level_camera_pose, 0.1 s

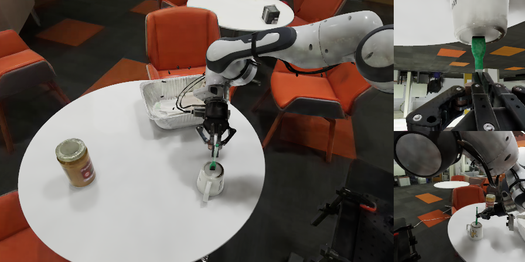R 98 612 503, -3 50 -87, 100 0 -3, 9. Camera 769, 5 71 70, 100 -7 0
R525653376497550413600500497009

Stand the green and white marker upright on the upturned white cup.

R525653376497550413600500496049
